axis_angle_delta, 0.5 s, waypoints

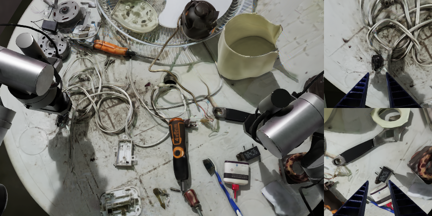R 383 -217 95, 18 -6 -98, -55 -83 -5, 42. L 431 329 68, 3 0 -100, -12 -99 0, 36. Camera 174 23 979, 30 2 -95, 6 -100 0

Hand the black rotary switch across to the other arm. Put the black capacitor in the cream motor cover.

right position: -2.1 -0.2 -3.6; rotation: 0.19 0.27 -0.94 32.6; gripper: 4.2
left position: 0.2 0.0 -0.4; rotation: 0.25 0.94 0.22 1.9; gripper: 3.6
